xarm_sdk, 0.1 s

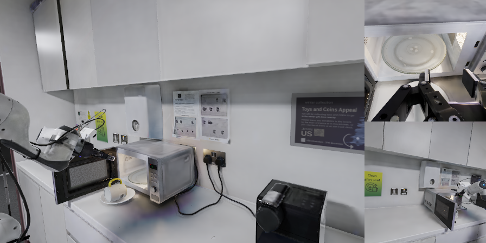R 537 140 256, 85 -16 -51, -18 -98 3, 50. Camera -82 -803 580, 79 59 -14, 60 -80 -4
arm.set_servo_cartesian([537.4, 139.9, 256.0, 177.0, -59.6, -7.5])
arm.set_gripper_position(490)

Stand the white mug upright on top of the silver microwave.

arm.set_servo_cartesian([552.1, 152.1, 229.0, 178.4, -45.9, -6.6])
arm.set_gripper_position(487)
